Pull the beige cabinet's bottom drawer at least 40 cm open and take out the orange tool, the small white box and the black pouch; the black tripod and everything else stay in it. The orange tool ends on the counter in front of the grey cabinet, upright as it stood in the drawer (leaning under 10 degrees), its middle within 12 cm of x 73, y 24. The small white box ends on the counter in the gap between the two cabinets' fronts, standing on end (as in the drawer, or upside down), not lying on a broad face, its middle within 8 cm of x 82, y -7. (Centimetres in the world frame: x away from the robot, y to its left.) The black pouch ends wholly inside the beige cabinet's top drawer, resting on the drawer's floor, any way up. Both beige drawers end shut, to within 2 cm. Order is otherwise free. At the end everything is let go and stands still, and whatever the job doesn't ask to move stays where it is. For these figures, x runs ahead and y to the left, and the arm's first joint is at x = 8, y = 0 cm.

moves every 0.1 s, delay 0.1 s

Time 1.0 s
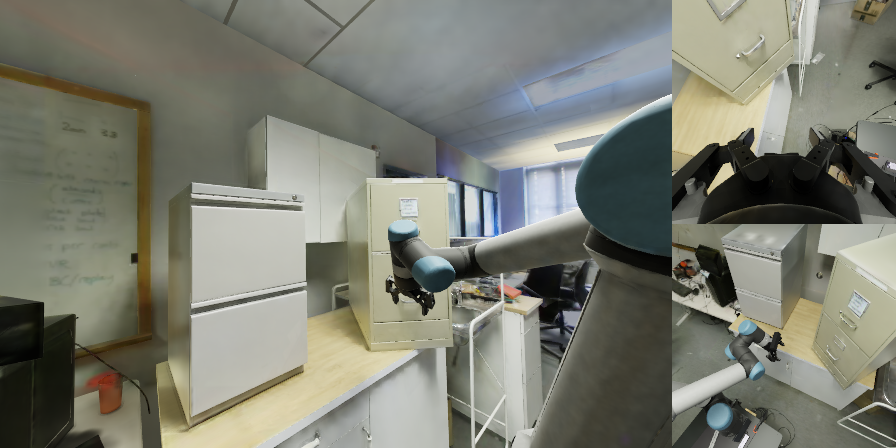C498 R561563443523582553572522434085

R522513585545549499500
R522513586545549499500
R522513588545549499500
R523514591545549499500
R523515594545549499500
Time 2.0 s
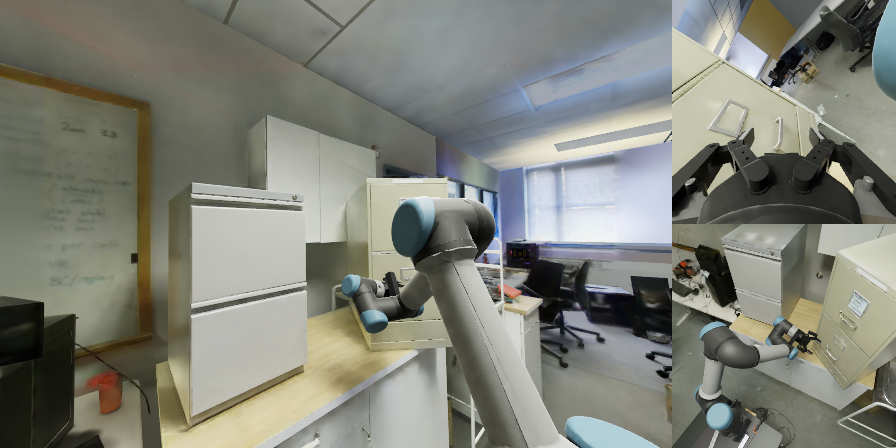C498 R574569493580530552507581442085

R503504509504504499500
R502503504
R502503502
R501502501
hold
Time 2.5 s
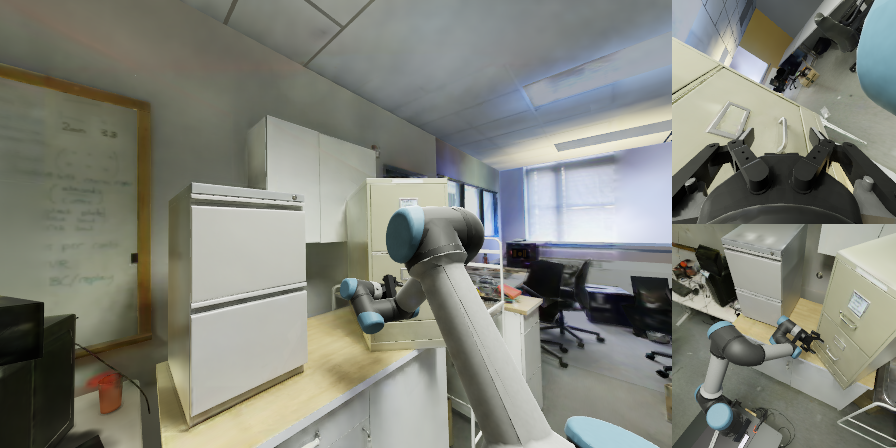C498 R575570498584526548504585447085

hold
hold
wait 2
R507505506499500501460
R515510512499500501460
R522515518499500500460
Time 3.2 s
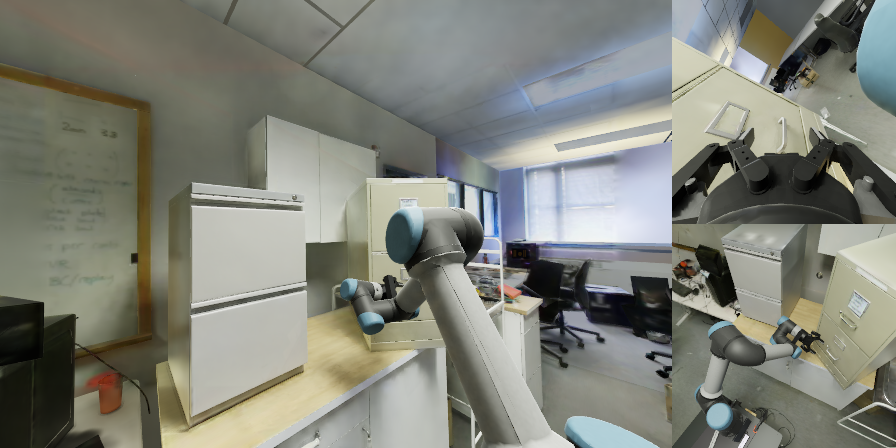C498 R576571498584526548504585447085

R526518523
R526519525500500500463
R524518525500500500479
R521517524500500500488
R517515522500500500488
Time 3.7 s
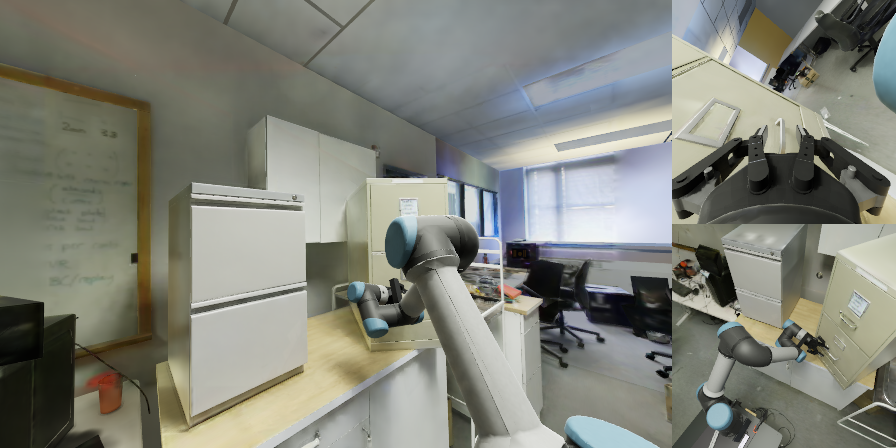C498 R583576505584526547504585447039

R514514521
R512513520
R509510515
R506507511
R503504507
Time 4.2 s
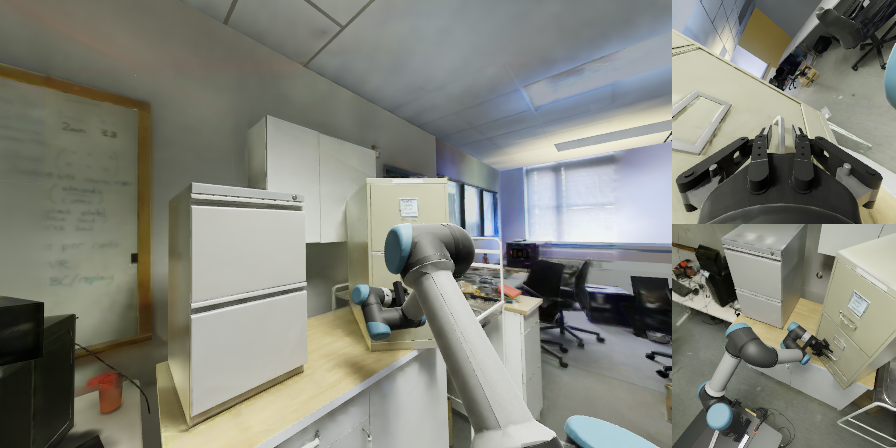C498 R587580510584526547504584447033

R501502504
R500501502500500500467
R500501500500500500467
R500501499500500500467
R500501498
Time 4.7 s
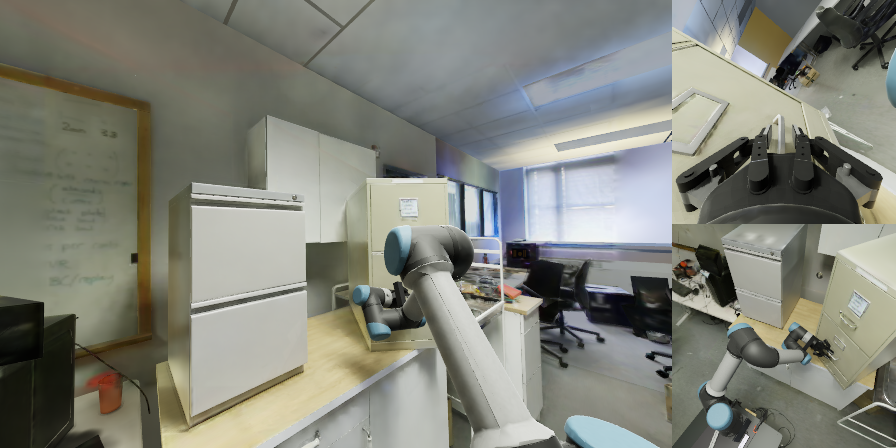C498 R588580512584526547504585447025

R500500498500500500482
R500501498500500500488
R500501498500500500488
R500501498500500500488
R500501498
R500501498
R500501498
R500501498
R501501485
R502501472
R504501451
R506501434
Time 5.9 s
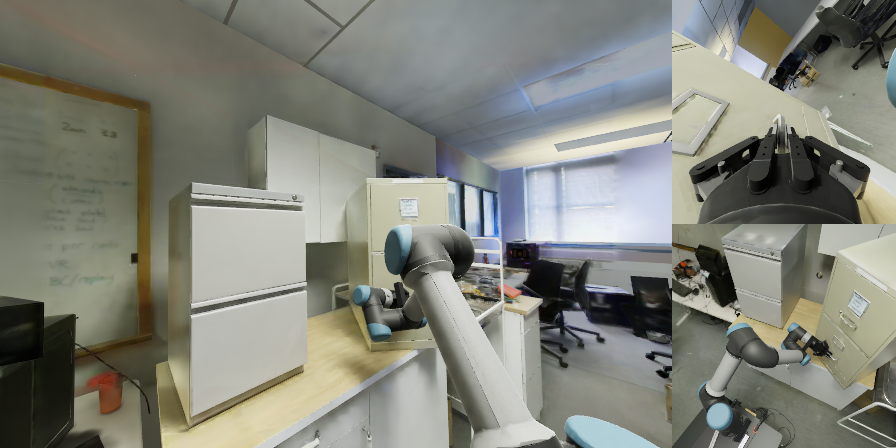C498 R588580509584526548504585447012

R507501422
R507501414
R508501409
R508501407
R508501406
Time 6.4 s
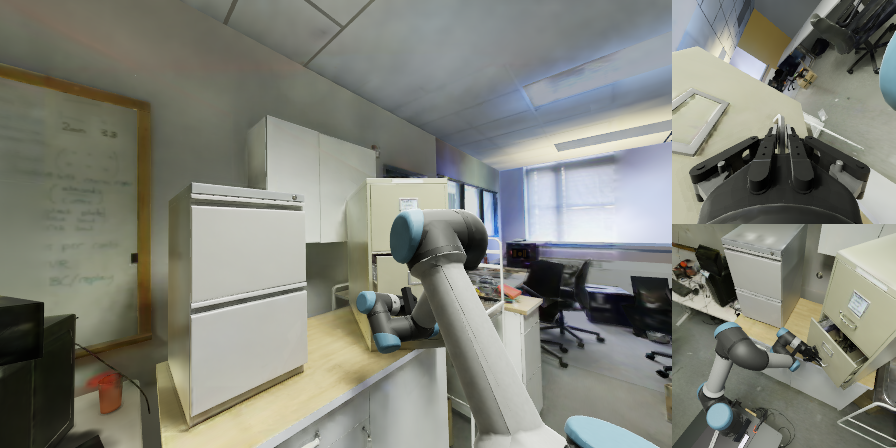C498 R589580488584526548504585447012

R508501406
R508501406
R508501406
R508501410
R507501415
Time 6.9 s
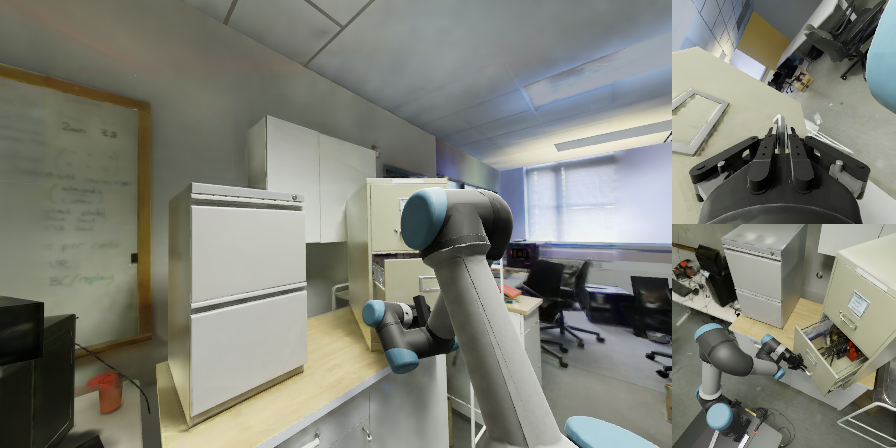C498 R591580461584526548504585447012

R507501420
R507501423
R506501426
R506501427
R506501429
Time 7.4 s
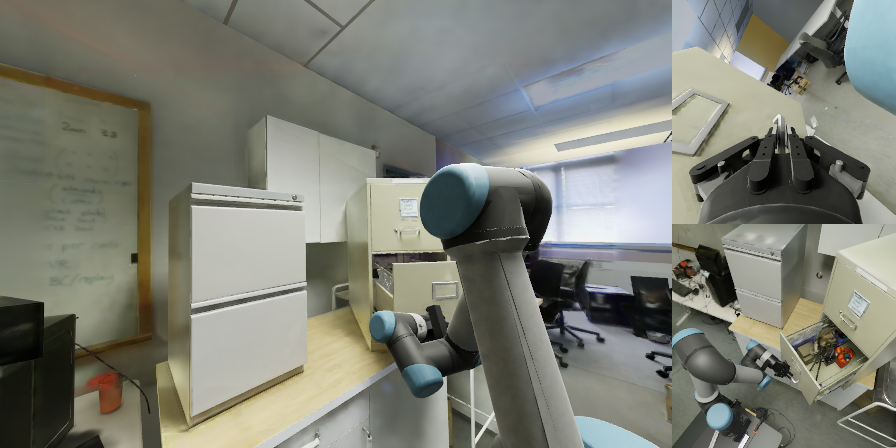C498 R593580437584526547504585447012

R506501430
R506501435
R505501439
R505501443
R505501445
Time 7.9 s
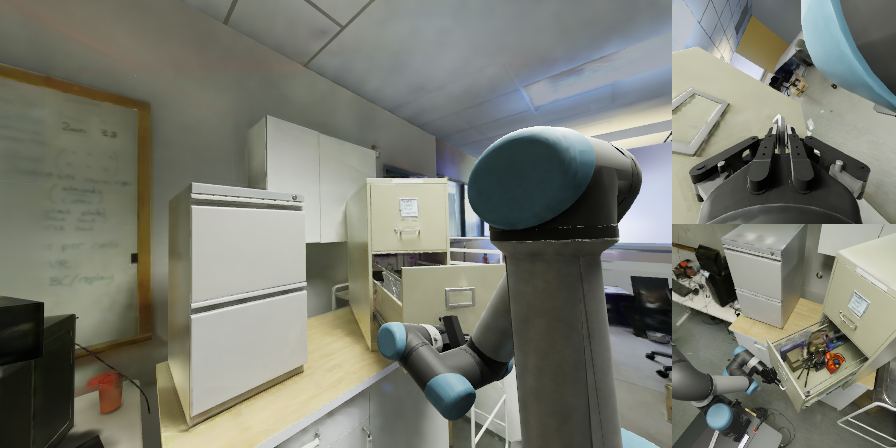C498 R595580418584526547504585447012

R505501447
R505501447
R505501448
R505501448
R504501452
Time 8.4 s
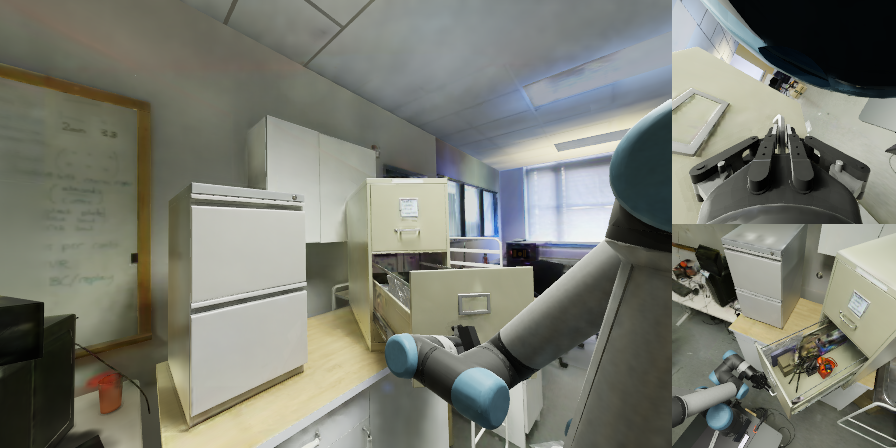C498 R596580403584526547504585447012

R504501456
R503501468
R502501478
R501501487
R501501493
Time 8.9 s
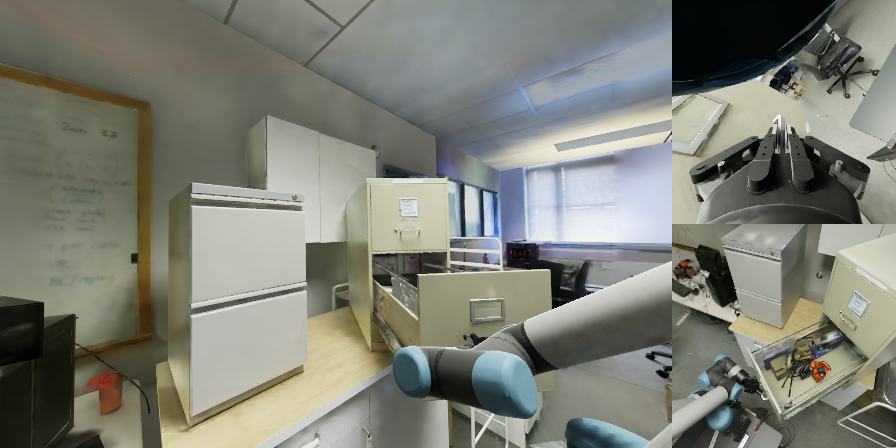C498 R597580392584526547504585447012

R501501496
R500501497
R500501498
R500502498
R500501498
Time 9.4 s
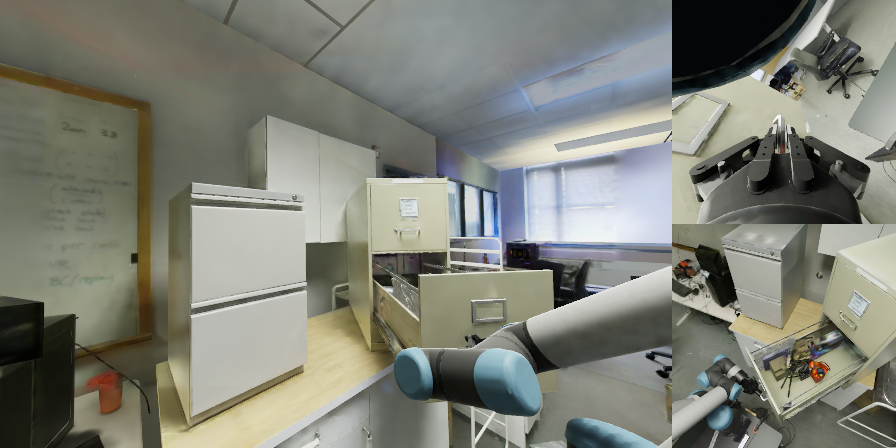C498 R597580391584526547504585447012

R500501498500500500523
R500501498500500500523
R500501498500500500523
R499501498500499501523
R494498494500499501514
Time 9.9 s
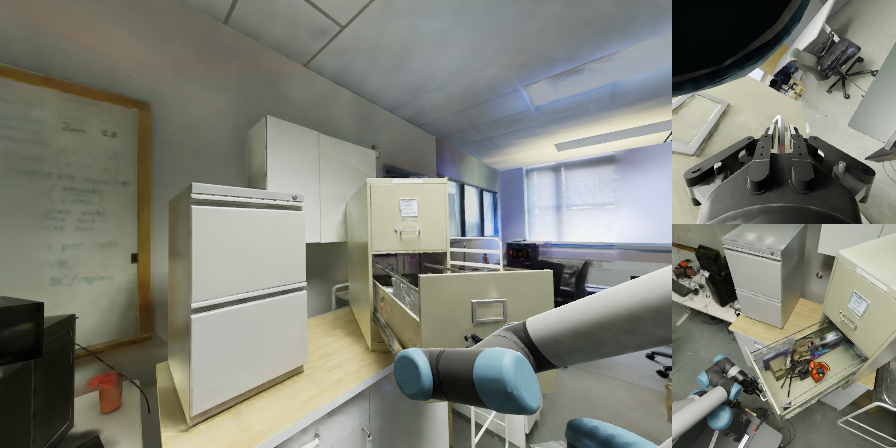C498 R597581391584525547504585447021

R489495490
R481488483500500501500
R475480477500502502500
R475460474498507508540
R477442473497512513540
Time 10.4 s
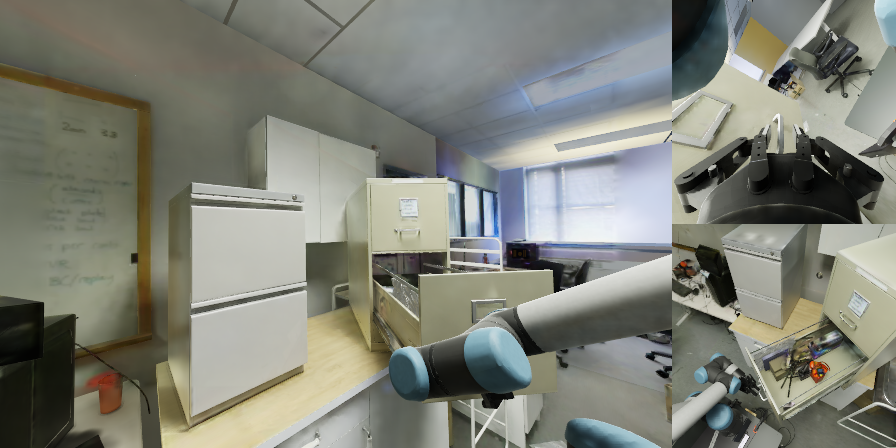C498 R593579387584527547503585447035

R482420474495518520540
R487403475494523526540
R490392477493526531535
R492386479493528534520
R496384491496532537510
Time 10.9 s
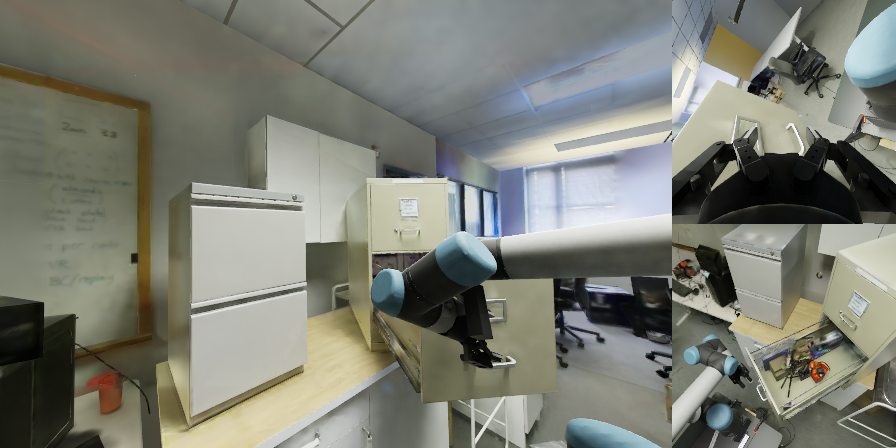C498 R587555380583547529475579444075

R499384504500535540510
R504394527508539540500
R508404547514542540500
R514421569521544537500
R518434586526546534500
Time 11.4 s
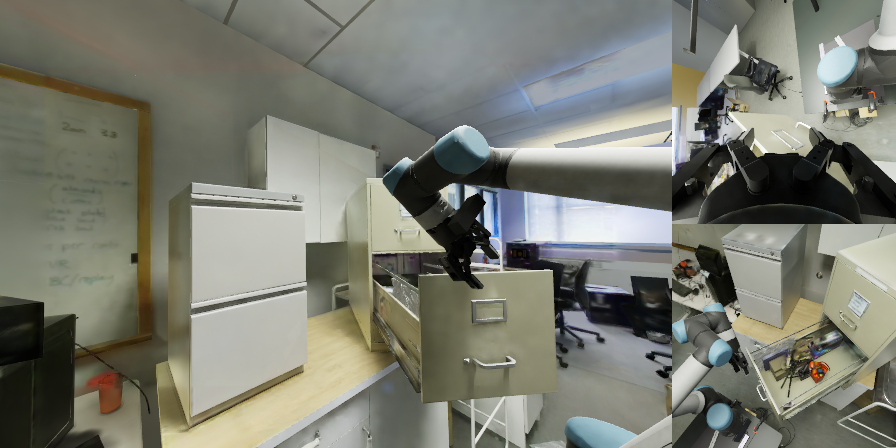C498 R586525382566575504432562460085

R521450599528548531500
R524461607529550528500
R524475612526552526500
R525486615523554525500
R524502616518557524500
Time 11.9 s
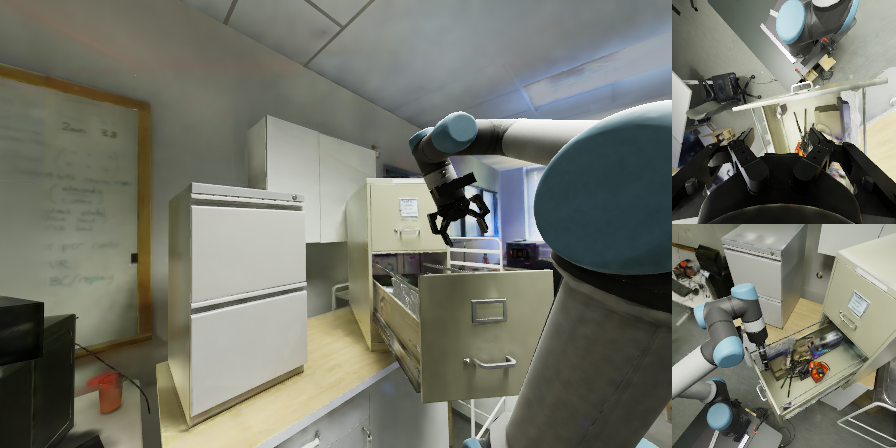C498 R592508412536593501409534521085

R522514616514558524500
R520528613509560524500
R519539611504560524500
R517547608501560524500
R516553606499559524500
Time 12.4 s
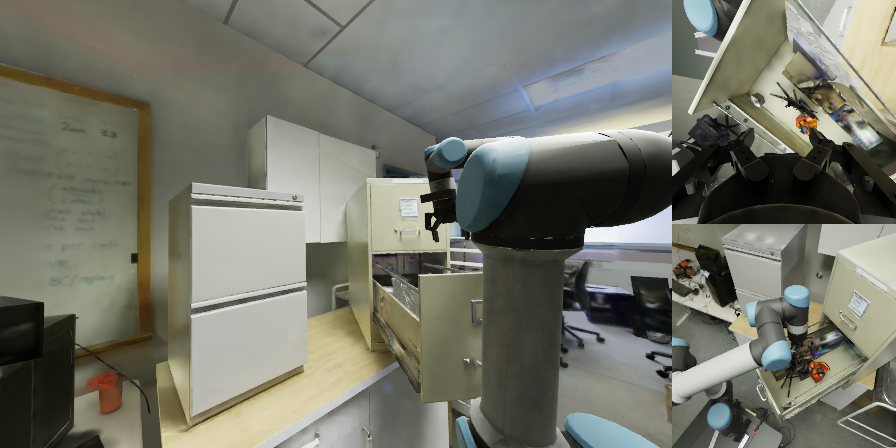C498 R598513446511599500433507574085

R514550594498552522500
R513545582498545519500
R510533558498532514500
R507521538498520509500
R505512521499511505500
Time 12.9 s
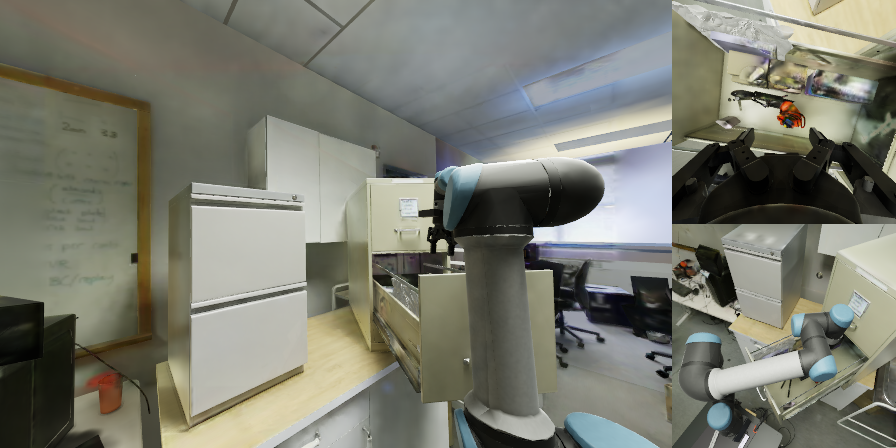C498 R601526472489599499477499597085

R504506511499506502500
R503503506500503501500
R503501503
R502501502
hold
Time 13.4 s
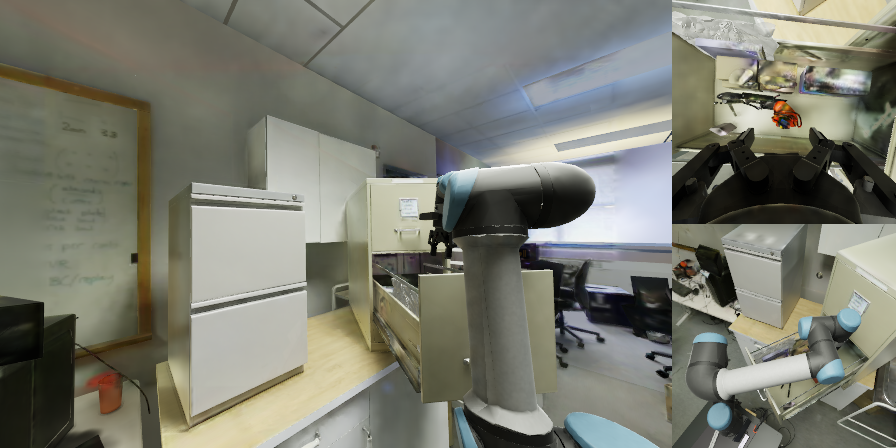C498 R602529476486599499484499599085

hold
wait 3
R503515500
R506530502
R510548503
R513561504499499499500
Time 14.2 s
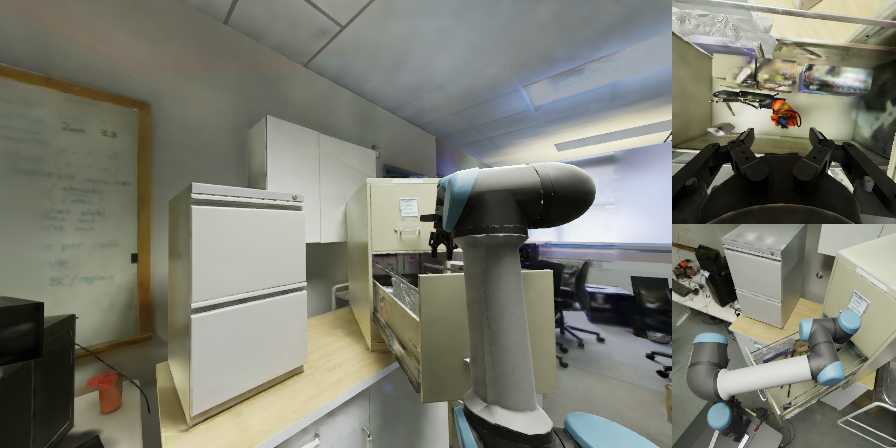C498 R603532477486599499485499599085

R515570505
R516575505
R515571505
R513567504
R510549503
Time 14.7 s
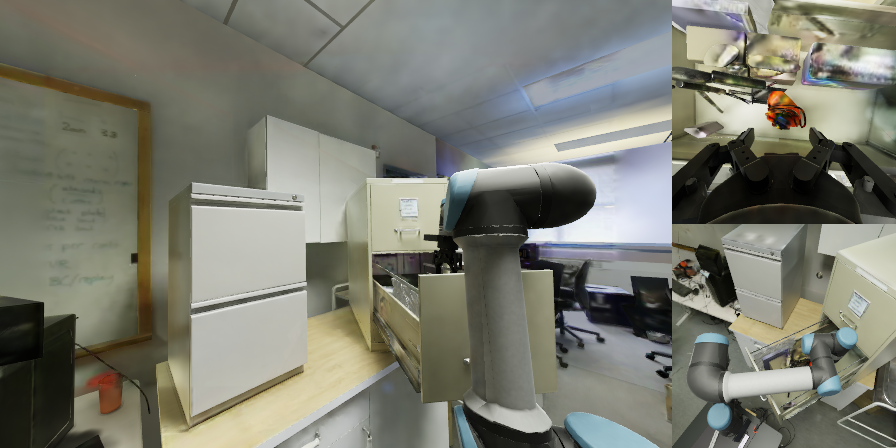C498 R607551479487599499484499599085

R506533501
R504519500
R502510500
R501506499
R500504499
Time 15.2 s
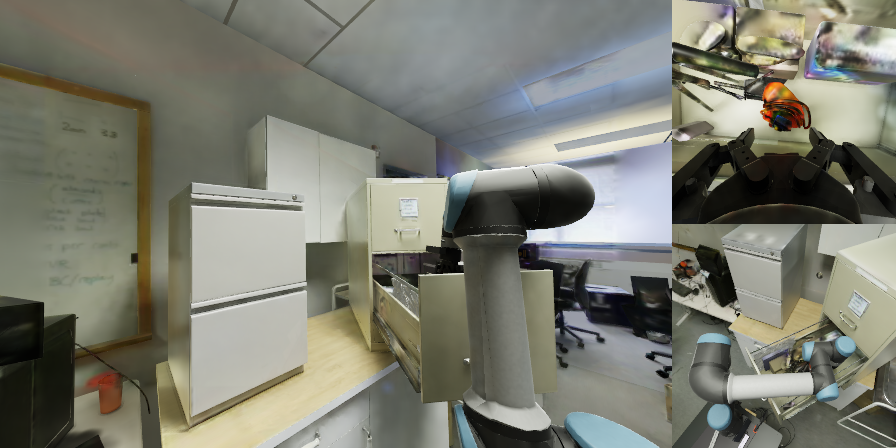C498 R609561479487599499484499599085

R500503499
hold
hold
hold
hold
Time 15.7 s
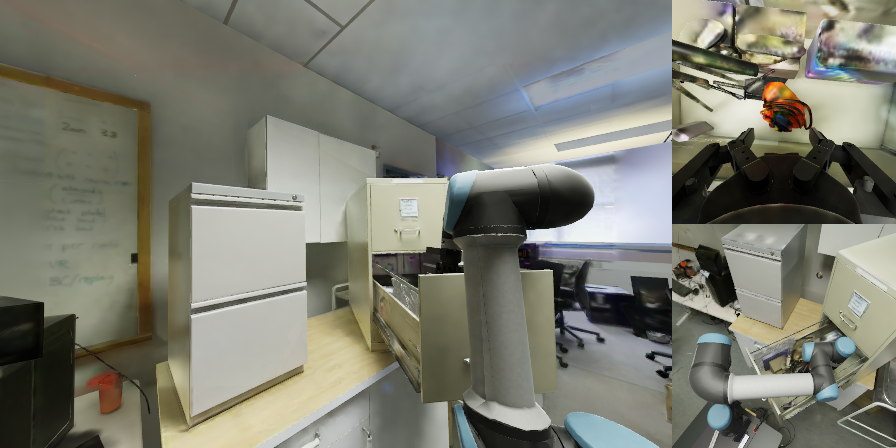C498 R609562479487599498484500599085

hold
R498514500500499500500
R496529500
R494541500
R492548500
R492546499
R493542499
R493537499
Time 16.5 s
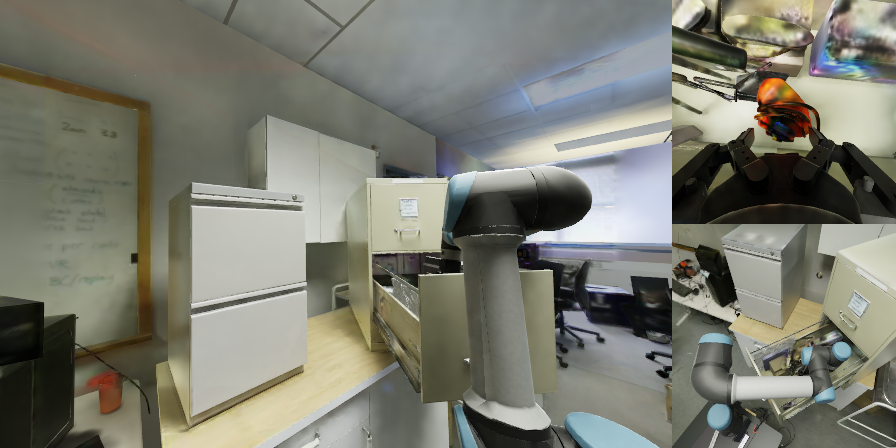C498 R608573479487599498483500599085

R494533499
R495524500
R496516500
R497509500
R498504500
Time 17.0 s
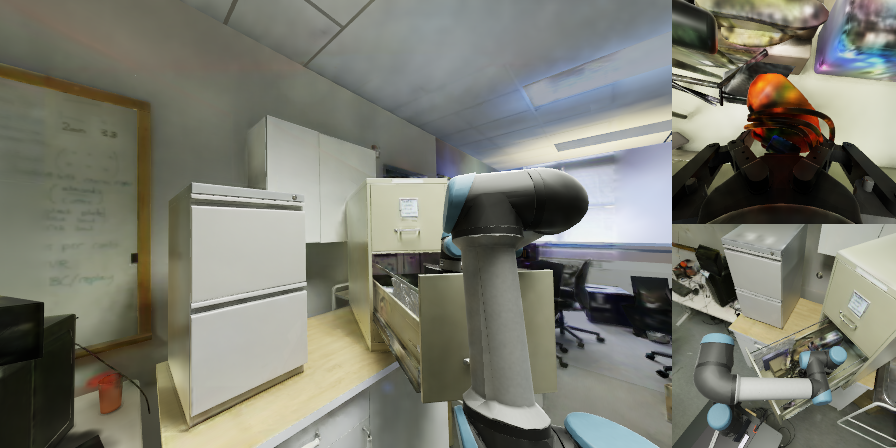C498 R607582479487599498483500599085

R498502500
hold
hold
hold
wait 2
R500499500500499500460
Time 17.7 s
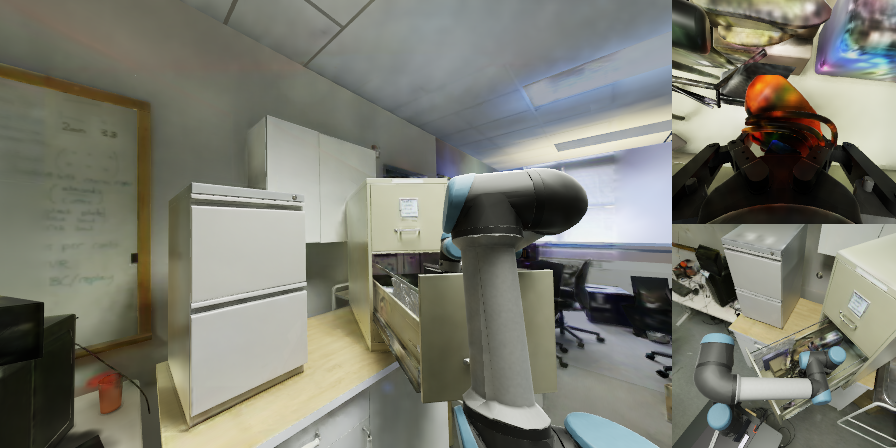C498 R606583479487599498483500599085

R500500500500499500460
R500500500500499500460
hold
R500500500500500500460
R500499500500500500460
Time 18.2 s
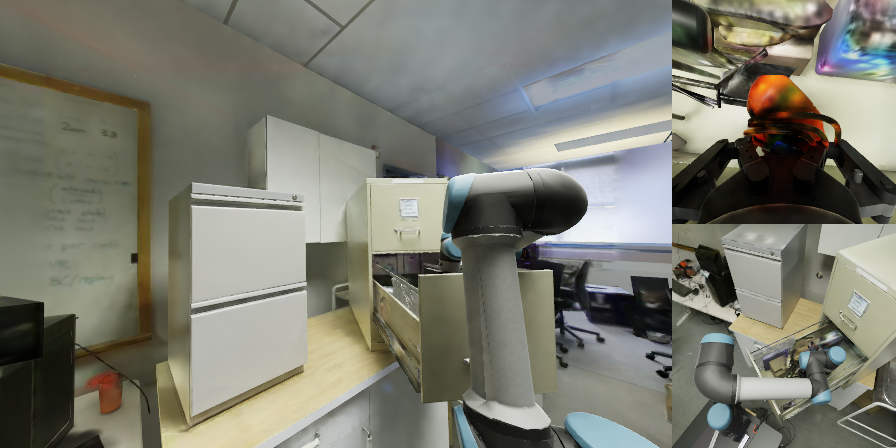C498 R606583479487599498482500598060

R500499501500500500460
R500499501500500500460
R502482509500501499490
R503464517499501497490
R505445525499501495490
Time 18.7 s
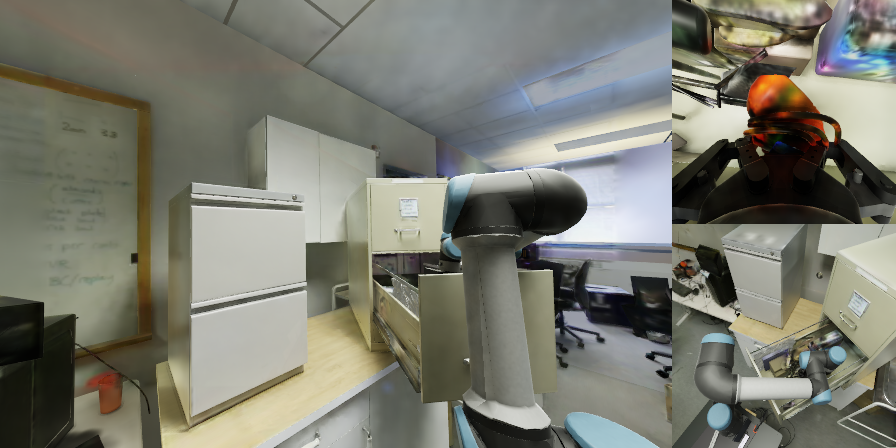C498 R606582479487599497482500598060

R506431530499501494490
R506419526499501495490
R506410520500500496490
R505399506500499499490
R503391494501499501490
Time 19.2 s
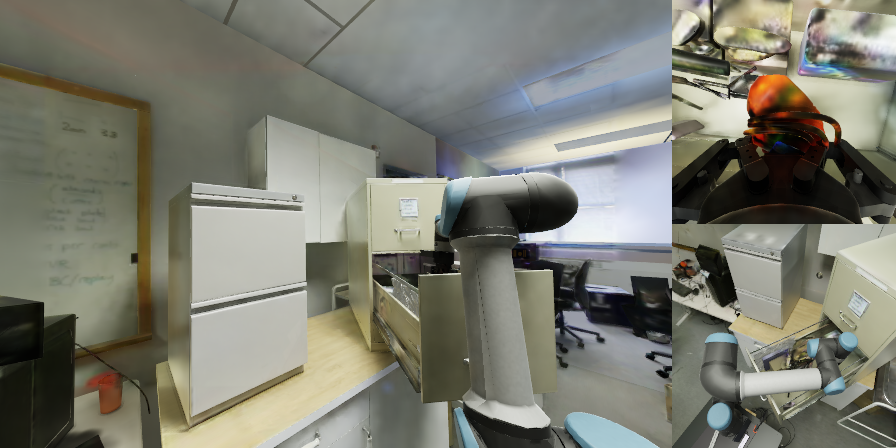C498 R608562486491600496483502598060

R497386482501498502490
R491383474502498503490
R471391465502499502490
R453400459
R431422455502501499490
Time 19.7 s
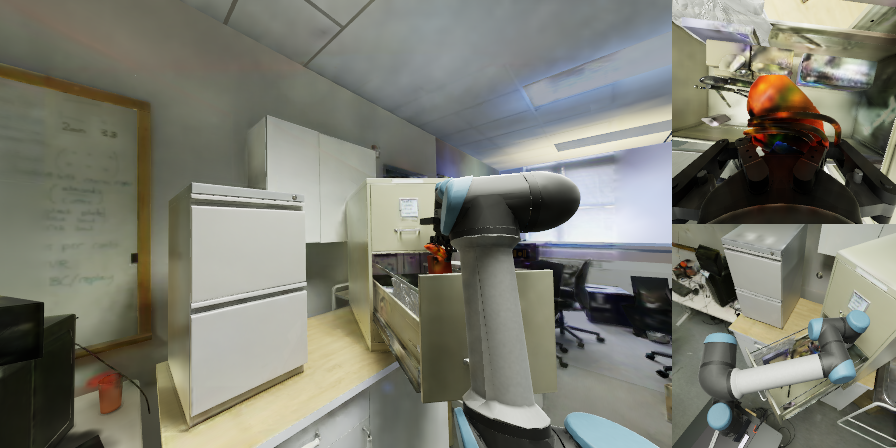C498 R606530482489599496481502598060

R413441452502502497490
R401458451502502495490
R394469451502503494490
R391479451502503493490
R389486451501503493490
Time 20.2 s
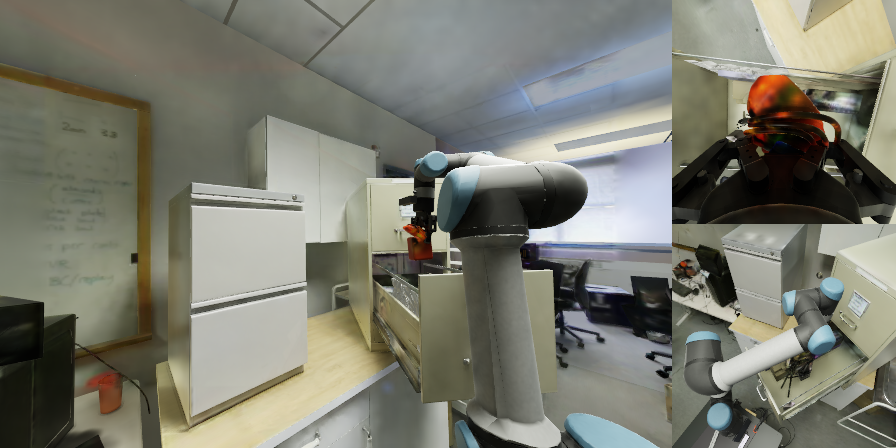C498 R580513469492600497482501598060

R388495451501504494490
R388502451501504494490
R389513451501505495490
R390521452501505496490
R393532453501506497490
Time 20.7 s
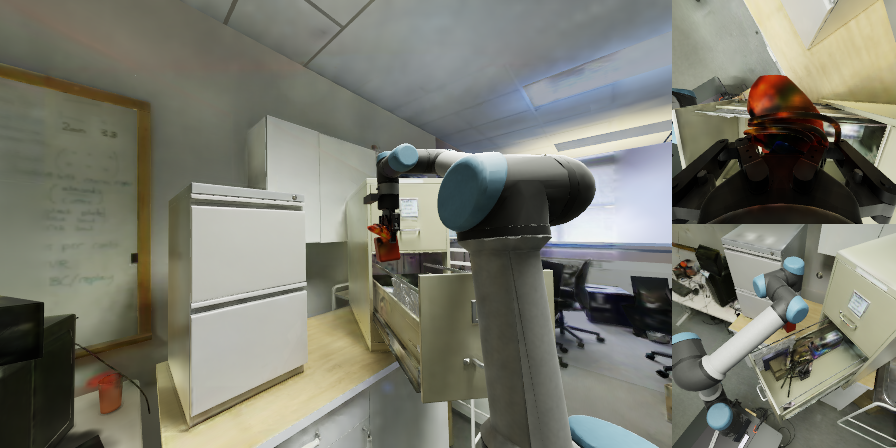C498 R546512455499600498486502599060

R395540454502506498490
R397548455501507499490
R399554456501507499490
R400558457501507499490
R401561457501507500490
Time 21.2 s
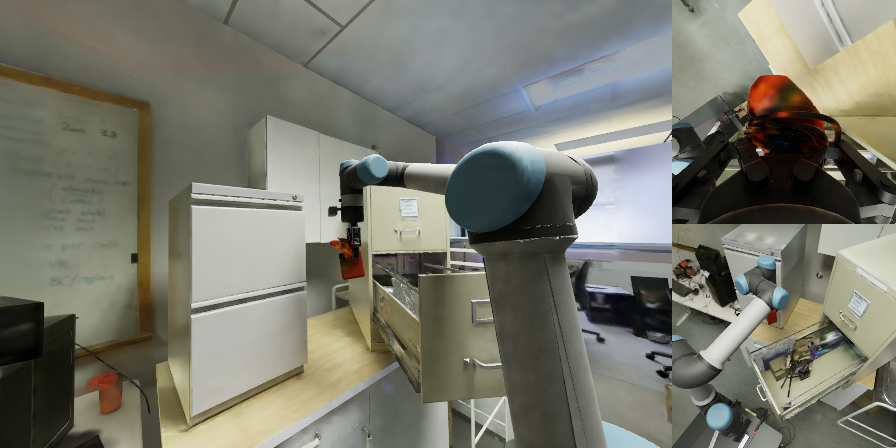C498 R514524442501600499493501600060

R402564458501508500490
R403566460501508501490
R405570462501510502490
R407574464501511502490
R411580468501513504490
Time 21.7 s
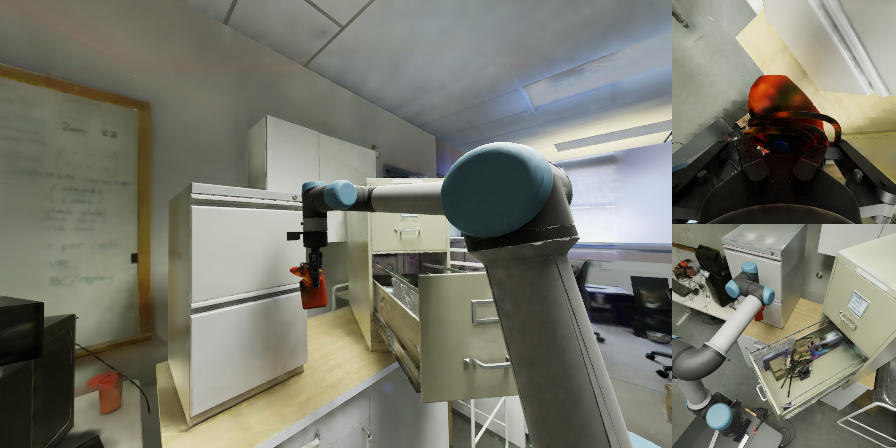C498 R485543430501600500501500600060

R415585472501514505490
R420592477501516507490
R425597481501518508490
R432601485502518509490
R437604488502519509490
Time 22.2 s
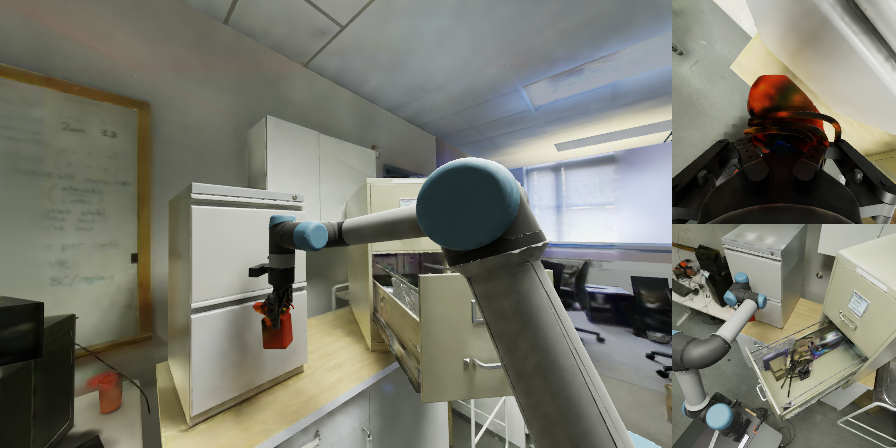C498 R460569423495600501516500599060

R449602491502516508490
R460598493501513507490
R474594495501509505490
R485590496500505503490
R492575497500503501490
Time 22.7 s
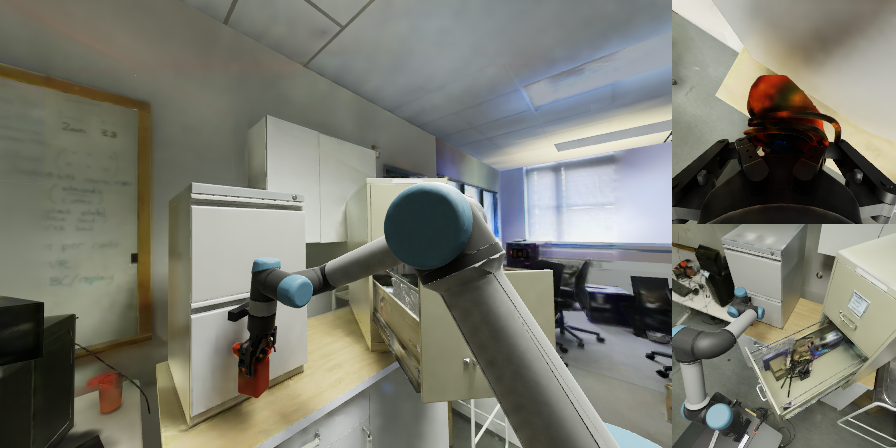C498 R445599420488599504531500595060

R497561498
R499546499
R500535499
R500523500
R500514500
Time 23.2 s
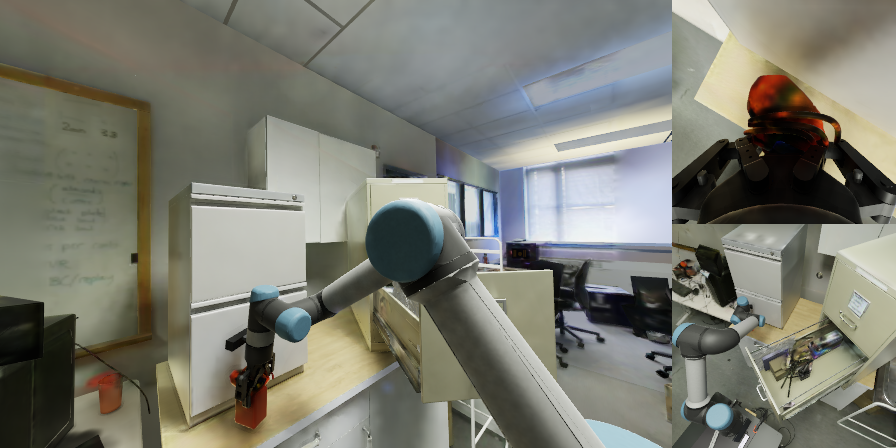C498 R443616420488599504532500595060

R501508500
R501504500
R501502500
hold
hold
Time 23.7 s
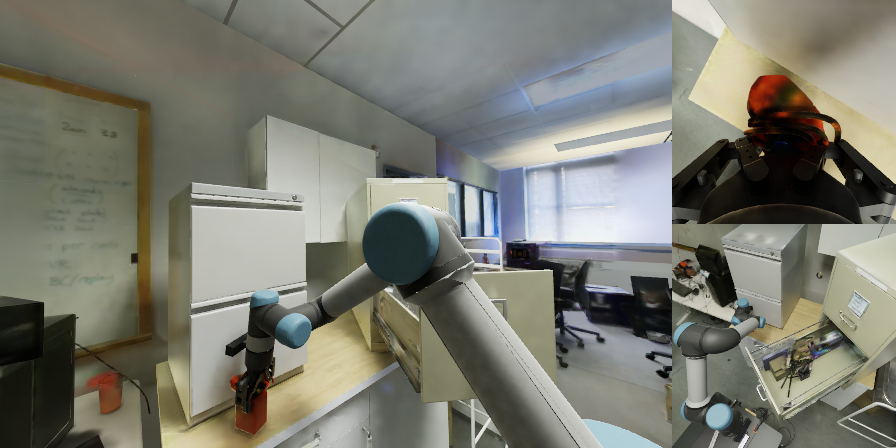C498 R443619420488599504532500595060

hold
hold
hold
R500499500500500500525
R500499500500500501525
R500499500500500500525
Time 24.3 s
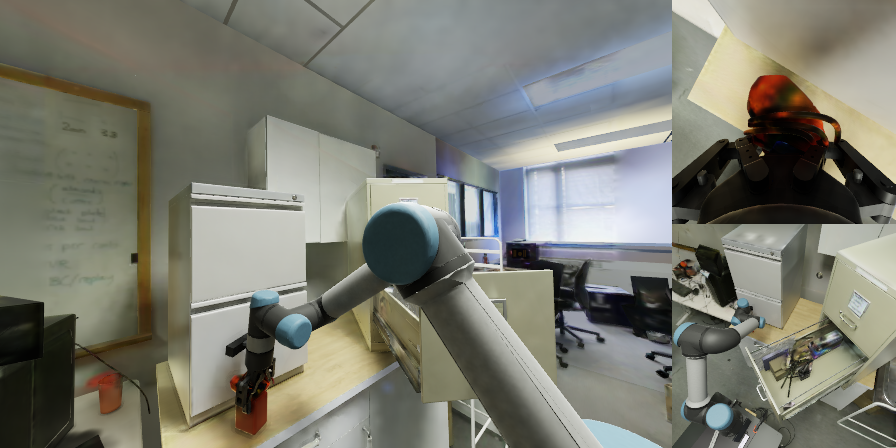C498 R444619420488599504533500595060

R500498500500500500525
R502479499500500500521
R505461498500500500505
R508441498
R510427498
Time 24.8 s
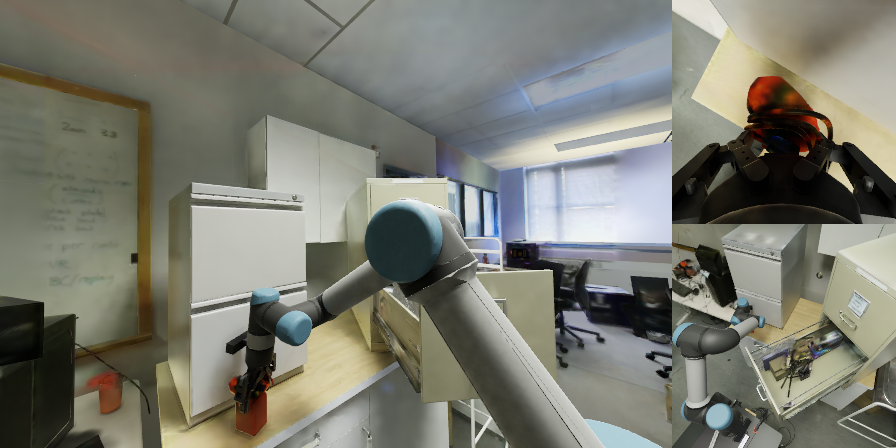C498 R444616419488599504533500595085

R517418501500497499500
R523414503501495497500
R537410509501490494500
R550407515502486490500
R561406520502482487500
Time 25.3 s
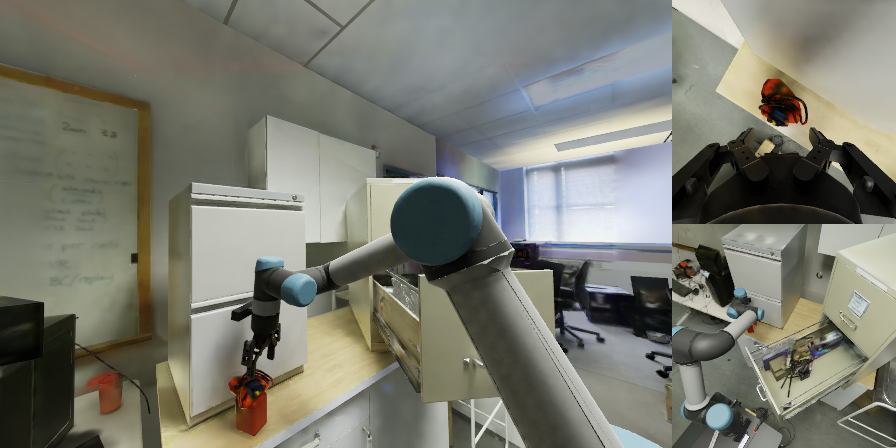C498 R450592420490599504529499596085

R569405524502479485500
R575407526502479485500
R579410528502479486500
R583414529501481488500
R587418531501483490500
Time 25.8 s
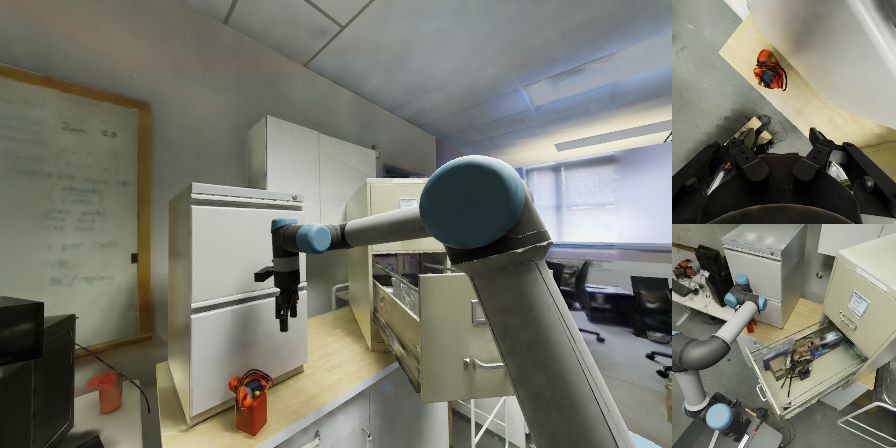C498 R470565427503600505508494599085

R591423532500485493500
R594428533499487495500
R597434534498490498500
R599438535497492500500
R601443536497494502500
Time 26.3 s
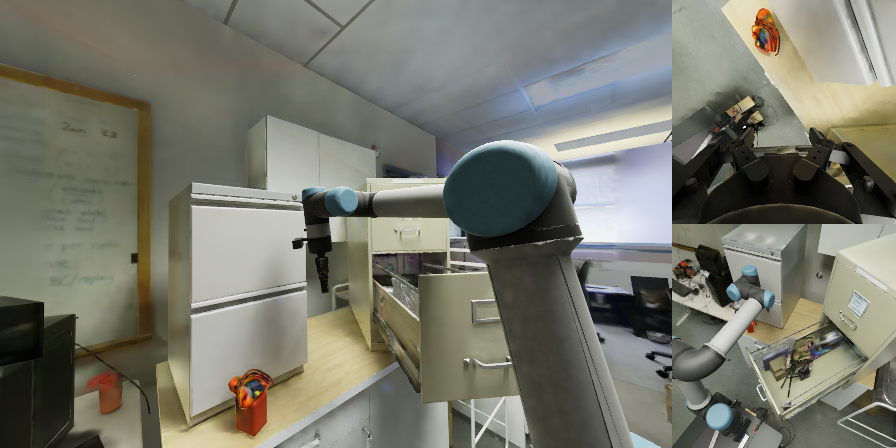C498 R497543437509599506493495600085

R603446536496496504500
R605452537496497506500
R607457537495498507500
R609467536494499509500
R611476536494500511500
